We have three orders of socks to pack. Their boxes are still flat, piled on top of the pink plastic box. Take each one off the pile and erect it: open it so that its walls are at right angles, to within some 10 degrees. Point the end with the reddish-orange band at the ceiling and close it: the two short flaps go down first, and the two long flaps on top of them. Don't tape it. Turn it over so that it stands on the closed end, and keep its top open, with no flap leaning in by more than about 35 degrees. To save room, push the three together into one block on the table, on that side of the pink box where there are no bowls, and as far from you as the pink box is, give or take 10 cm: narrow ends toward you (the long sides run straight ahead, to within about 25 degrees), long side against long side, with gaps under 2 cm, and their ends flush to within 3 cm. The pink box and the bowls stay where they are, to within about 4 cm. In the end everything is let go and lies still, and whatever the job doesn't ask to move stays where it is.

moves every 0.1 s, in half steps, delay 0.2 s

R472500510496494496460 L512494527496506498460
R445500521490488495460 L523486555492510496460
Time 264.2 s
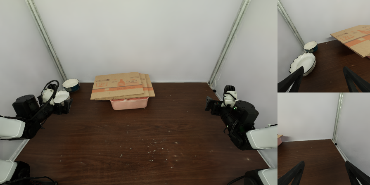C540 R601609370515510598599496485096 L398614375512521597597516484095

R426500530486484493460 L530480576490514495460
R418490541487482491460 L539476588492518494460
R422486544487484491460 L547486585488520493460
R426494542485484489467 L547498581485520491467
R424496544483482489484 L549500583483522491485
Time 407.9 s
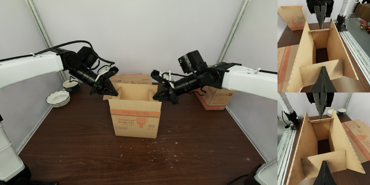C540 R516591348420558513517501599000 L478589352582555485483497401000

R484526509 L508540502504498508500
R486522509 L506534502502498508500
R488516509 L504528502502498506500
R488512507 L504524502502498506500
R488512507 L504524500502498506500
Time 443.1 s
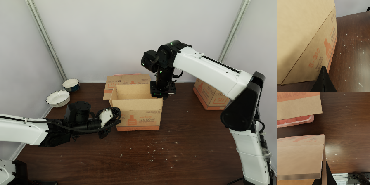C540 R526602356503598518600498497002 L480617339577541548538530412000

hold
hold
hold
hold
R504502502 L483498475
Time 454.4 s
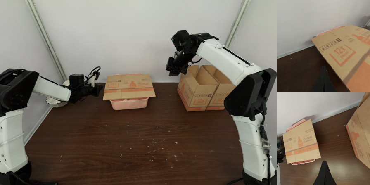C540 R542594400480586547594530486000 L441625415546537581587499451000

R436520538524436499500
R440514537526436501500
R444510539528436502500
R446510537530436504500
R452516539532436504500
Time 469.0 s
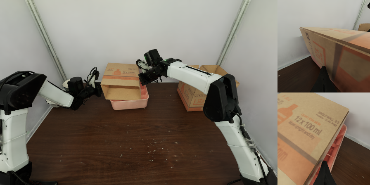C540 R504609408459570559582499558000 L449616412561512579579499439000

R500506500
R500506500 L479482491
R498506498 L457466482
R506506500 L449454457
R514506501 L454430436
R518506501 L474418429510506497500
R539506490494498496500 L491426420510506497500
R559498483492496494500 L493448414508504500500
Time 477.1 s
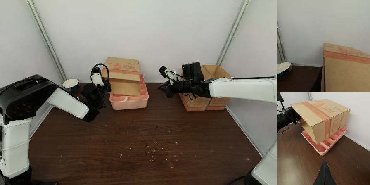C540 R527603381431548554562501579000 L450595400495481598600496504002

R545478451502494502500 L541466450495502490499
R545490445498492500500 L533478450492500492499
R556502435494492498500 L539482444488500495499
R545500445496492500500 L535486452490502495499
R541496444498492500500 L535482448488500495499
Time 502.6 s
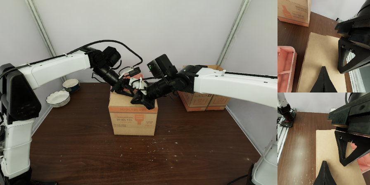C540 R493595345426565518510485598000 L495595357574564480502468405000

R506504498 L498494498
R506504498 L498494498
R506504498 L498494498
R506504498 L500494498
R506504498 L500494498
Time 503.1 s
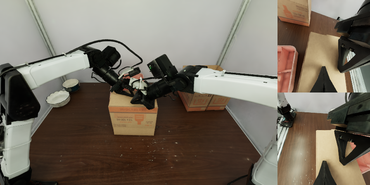C540 R493595345426565518510485598000 L494595357573566481503470405000

R506504498 L500494500
R506502500 L502494500
R506504500 L502496500
R504502500 L502496500
R504502498 L502496500
R504502498
R504502498
R504502498
R502502500
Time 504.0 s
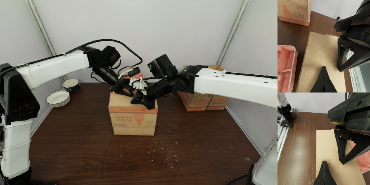C540 R493595345426565518510485598000 L494594357573566481503470405000

hold
hold
hold
R500472500 L502468502
R500442500 L502438502
R526434503 L472432502
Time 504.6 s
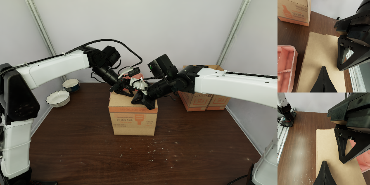C540 R494595345426565517510485598000 L494594357573566481502469405000

R548430507504498506500 L442458499
R567434510509498510500 L412506495486498509500
R548430505511494515500 L422516498488498509500
R536430496502500528540 L427504492486488499540
R524440497492504539540 L437496486483478489540
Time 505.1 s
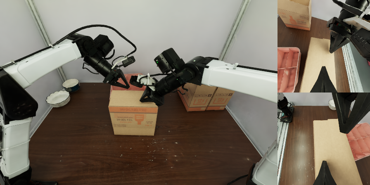C540 R505592346433572518514489598000 L488583357575564483503471404000

R524454501483512547540 L439498479477472483540
R523444511479516553537 L440490495477464477537
R517432515481518559533 L447488511476460471532
R511424515482516563518 L451500513472462472517
R509430514480514563500 L457508510470464470500
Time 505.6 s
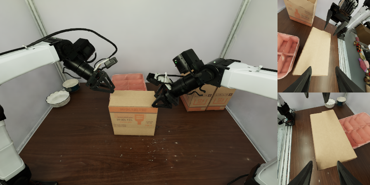C540 R518592346429569516526504597066 L473582352581558487514460409066

R507434514479512561500 L461508512468466468500
R505438514479510561500 L465514510468470468500
R505440510479508561500 L467516510466472466500
R505444510479506559500 L471524512466474466500
R505444510479504559500 L471530512464476464500
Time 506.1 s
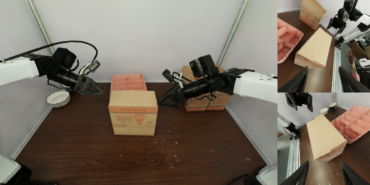C540 R526593348418555517539532586075 L463584350591542498525441423074

R503448510479502557500 L477536513462480464500
R502456508479500557500 L481540513462484464500
R500462506479498555500 L489550515462486464500
R498466506479496555500 L493558512462490464500
R494470506481492551500 L501566514464492466500
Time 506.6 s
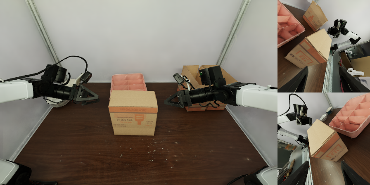C540 R531597349410540516539561568075 L457593349597524503522420445074

R490480507483490547500 L507570520466496470500
R488476505490488541500 L509558524475496475500
R486480503492486537500 L513562519477498479500
R486482501494486534500 L517564517481498481500
R488488501494486532500 L521562513483500483500
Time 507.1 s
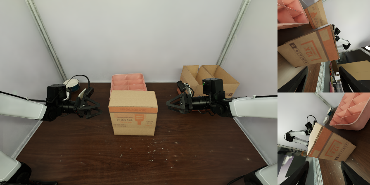C540 R533604350404524513528583548075 L457608348600509503509405469074

R486506497490484533500 L516540507491500486500
R484508497490484531500 L508510504499498490500
R484502497494484528500 L502490504506496494500
R484492495499484524500 L502496504504496496500
R484480493507484524500 L502508506
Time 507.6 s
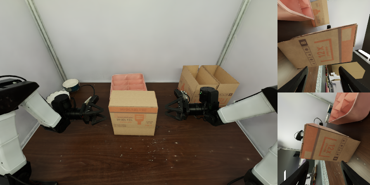C540 R532614351401514509516594529075 L460617350600501501501402479074

R483480491511484519500 L502512506496494500500
R485482489511486517500 L502516506496494500500
R487480491513486515500 L502514504494496502500
R485480489515486513500 L500512506496496502500
R485482489515486513500 L500506506
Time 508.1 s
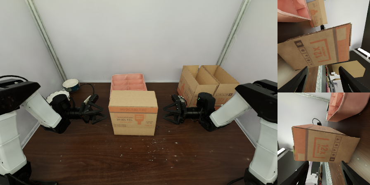C540 R531619352401508506509598518075 L460616349600499500499403477074

R485482489515488511500 L500504506
R483482489515488511500 L500504504
R483476489519488511500
R485472491521488511500
R487470491523488511500
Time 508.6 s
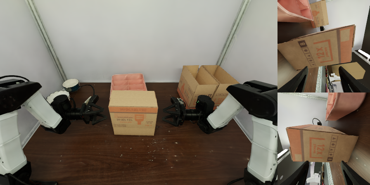C540 R530622351400506505507599513075 L460618350600500502500402479074

R487466491523488509500
R488468493523488509500 L500496500
R488468493523488509500 L500496500
R490468495523490509500 L500494500
R492472498520494507500 L500494500
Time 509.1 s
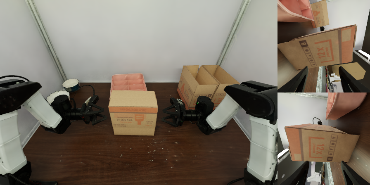C540 R530622351400505503505599513075 L460618350600500502501402479074

R496478500516498505500 L500496500
R498488502510500503500 L500496500
R498492502506500502500 L500496500
R500496504 L500496500
L500496500
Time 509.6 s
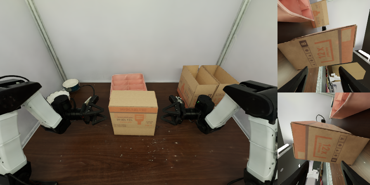C540 R528618350400502499501598522075 L460618350600500502501402479074

L500496500
L500496500
L500496500
L500496500
L500496502
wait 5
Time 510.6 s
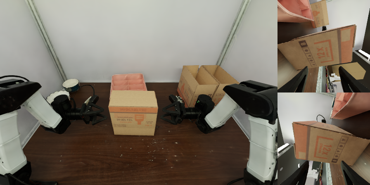C540 R528618350400502499501598522075 L460618350600500502501402479074

hold
hold
R485500517500498500500 L515500511500496498500
R474500532500496500500 L525502521500494498500
R470500536500494500500 L531504522500494500500
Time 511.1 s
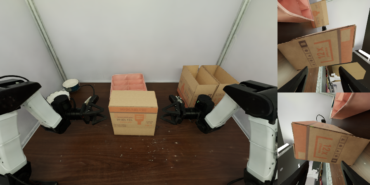C540 R528618350400502499502598522075 L460618350600500502501402478074

R465506520 L533512520496492500500
R466510502496496498500 L531522516492492502500
R466512494 L529526512490494503500
R474508495 L521526511488494503500
R478508503 L517526511488494503500
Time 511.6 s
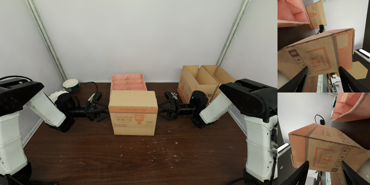C540 R523617355400501496500597523075 L466615352600498503499404473074

R480506505 L515528509488494505500
R478506505 L520528507488496505500
R472506504 L524528505488498505500
R468508500 L530526502490500505500
R468508498 L530526498490500503500
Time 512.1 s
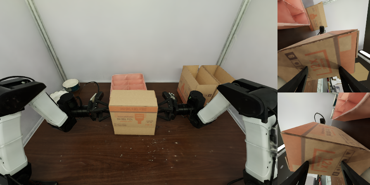C540 R521617355400501495500597524075 L468615354600498506500403474074

R468508498 L530526494490504503500
R470510498 L529526488492506502500
R470510498 L529526484490508503500
R470510496 L529526482490508505500
R470510496 L529526482490508505500
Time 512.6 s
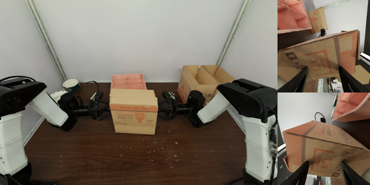C540 R521617355400501495500597524075 L468615356600498509501403474074

R470510496 L529526480490510505500
R470510496 L529526480490510505500
R470510496 L529526480490510505500
R470510496 L529526480492510504500
R470510496 L529526478490510505500
R470510496 L529526478490510505500
R479480489 L536496470490510505500
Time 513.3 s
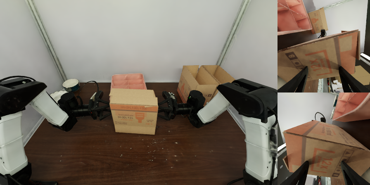C540 R521617355400501495500597524075 L468615356599498510501403474074

R487450481 L546466461490510505500
R497422474 L556438455490512505500
R502398464 L561418446494512502500
R494432464534500502500 L553450451532514506500
R486476469568498500500 L546490461569512510500
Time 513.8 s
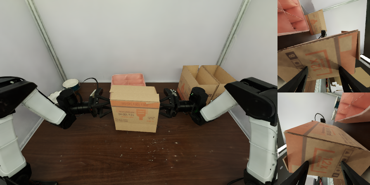C540 R522609355400501497500597525075 L470607356599498512501403475074

R478508473602498500500 L538520470601512516500
R477516475622496501500 L536530472621512517500
R476512473634496502500 L536530472633512518500
R474508473642496504500 L536526472639512516500
R473506476645496506500 L536526472641510518500
